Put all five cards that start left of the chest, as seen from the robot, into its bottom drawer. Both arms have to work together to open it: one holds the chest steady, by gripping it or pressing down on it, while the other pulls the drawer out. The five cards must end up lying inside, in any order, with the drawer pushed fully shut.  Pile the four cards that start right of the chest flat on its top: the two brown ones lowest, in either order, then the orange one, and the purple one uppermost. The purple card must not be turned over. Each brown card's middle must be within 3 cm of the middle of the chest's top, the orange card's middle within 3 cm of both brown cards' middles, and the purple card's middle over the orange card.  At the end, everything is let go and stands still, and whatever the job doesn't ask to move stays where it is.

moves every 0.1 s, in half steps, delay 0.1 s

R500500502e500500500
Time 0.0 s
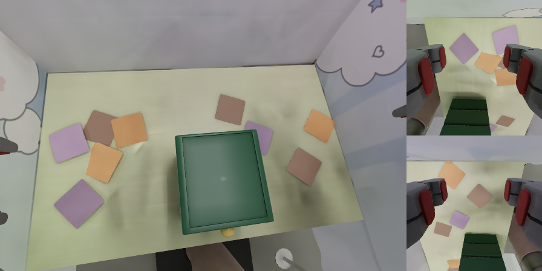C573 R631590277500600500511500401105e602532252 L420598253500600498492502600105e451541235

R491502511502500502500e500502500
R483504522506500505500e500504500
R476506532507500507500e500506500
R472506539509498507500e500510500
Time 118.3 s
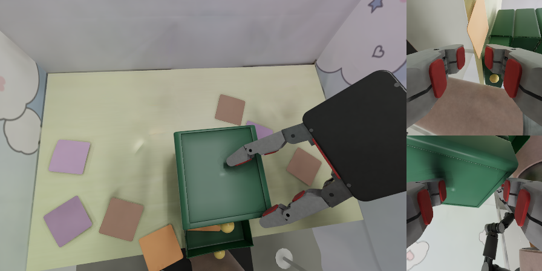C573 R535594250442575468543494410106e617561251 L493654193540533586514405529038e444594158

hold
L500500500500500500508
hold
hold
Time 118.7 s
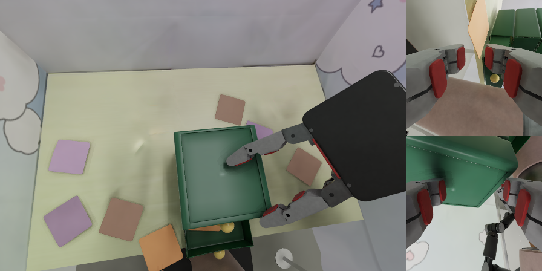C573 R535594250442575468543494410106e617561251 L493654193540533586514406530037e444594158

hold
L500500500500500500506
hold
hold
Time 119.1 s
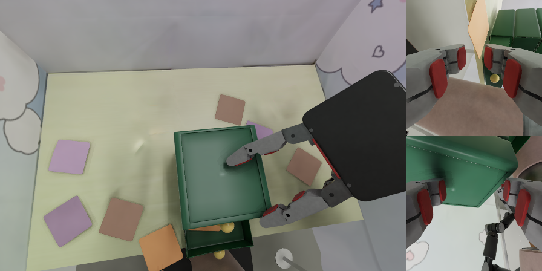C573 R535594250442575468543494410106e617561251 L493654193540533586514406530035e444594158

L500500500500500500506
L500500500500500500506
hold
hold
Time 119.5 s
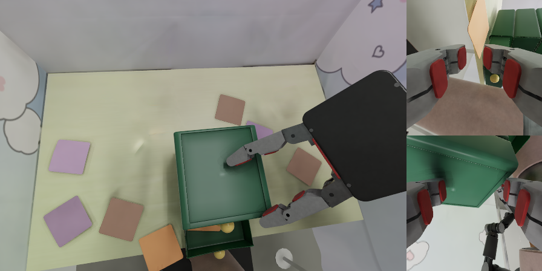C573 R535594250442575468543494410106e617561251 L493654193540533586514405530034e444594158

L500500500500500500508
hold
hold
hold
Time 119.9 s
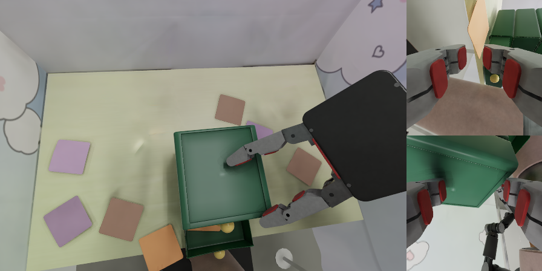C573 R535594250442575468543494410106e617561251 L492654193540533586514405530034e444594158

L500500500500500500507
hold
hold
hold
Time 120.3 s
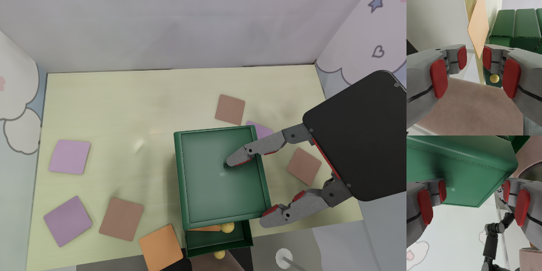C573 R535594250442575468543494410106e617561251 L492654193540533586514405529034e444594158

L500500500500500500506
hold
hold
L500500500500500500506
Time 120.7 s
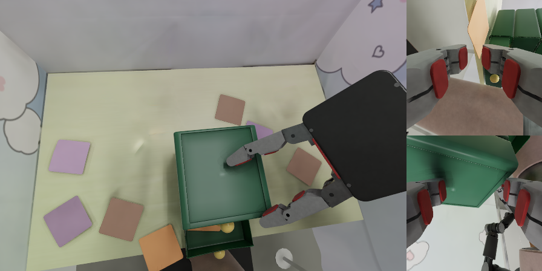C573 R535594250442575468543494410106e617561251 L492654193540533586514405529035e444594158

L500500500500500500506
hold
hold
L500500500500500500508
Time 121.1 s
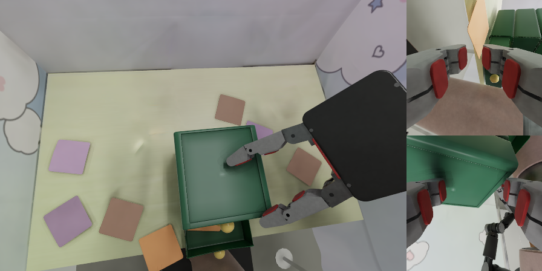C573 R535594250442575468543494410106e617561251 L492654193540533586514405529037e444594158

hold
hold
hold
L500500500500500500506
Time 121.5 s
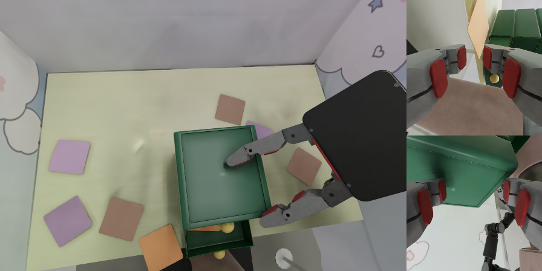C573 R535594250442575468543494410106e617561251 L492654193540533586514405529039e444594158

hold
hold
hold
L500500500500500500507
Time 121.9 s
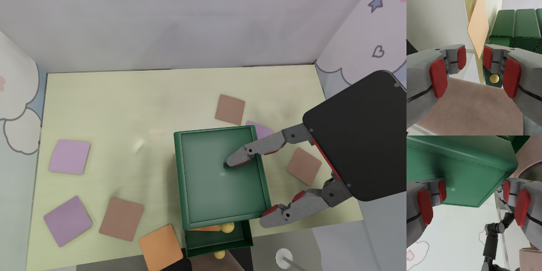C573 R535594250442575468543494410106e617561251 L492654193540533586514405529039e444594158

hold
hold
L500500500500500500506
L500500498500500500505
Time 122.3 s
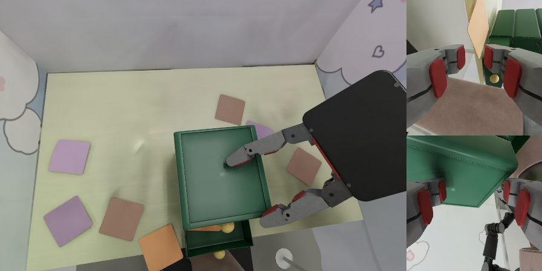C573 R535594250442575468543494410106e617561251 L492654193540533586514405529041e444594158

hold
hold
L500500500500500500507
hold
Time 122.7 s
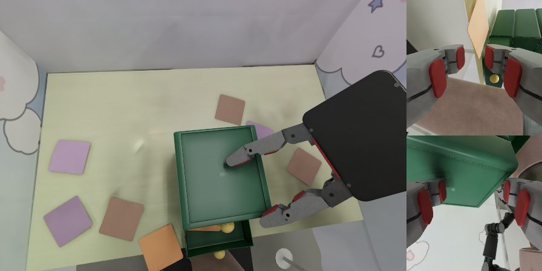C573 R535594250442575468543494410106e617561251 L492654193540533586514405529041e444594158

hold
hold
L500500500500500500507
hold
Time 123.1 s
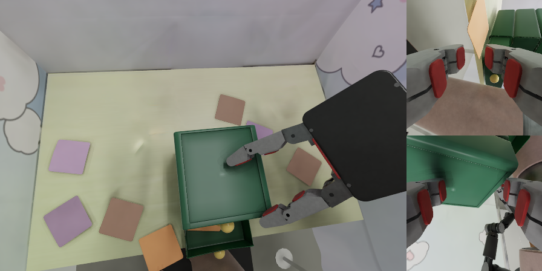C573 R535594250442575468543494410106e617561251 L492654193540533586514405529040e444594158

hold
L500500500500500500505
L500500500500500500506
hold
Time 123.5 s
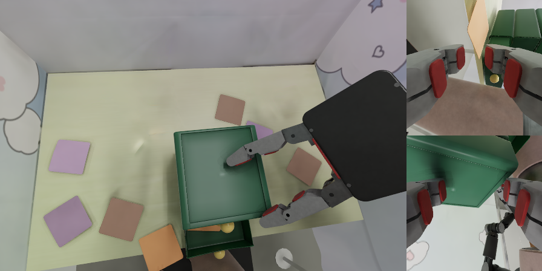C573 R535594250442575468543494410106e617561251 L492654193540533586514405529039e444594158

hold
L500500500500500500507
hold
hold
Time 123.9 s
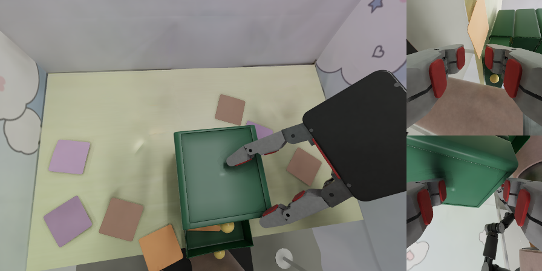C573 R535594250442575468543494410106e617561251 L492654193540533586514405529038e444594158

hold
L500500500500500500508
hold
hold
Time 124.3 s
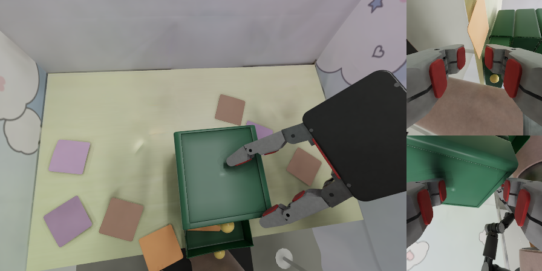C573 R535594250442575468543494410106e617561251 L492654193540533586514405529037e444594158

hold
L500500500500500500506
hold
hold
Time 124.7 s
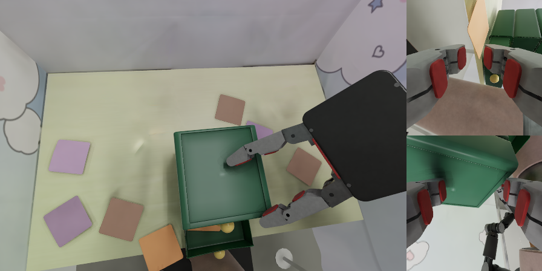C573 R535594250442575468543494410106e617561251 L492654193540533586514405529034e444594158

L500500500500500500508
L503500512502500498500
L504500523506500499500
L503500532508500497500
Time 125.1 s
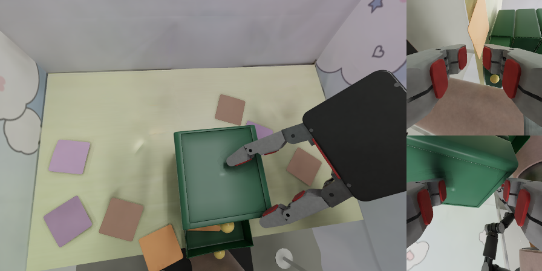C573 R535594250442575468543494410106e617561251 L493654194540532586514405529033e444594159

L506498541511502495508
L504498535508502497500
L503500525506500497500
L501500512502500498487
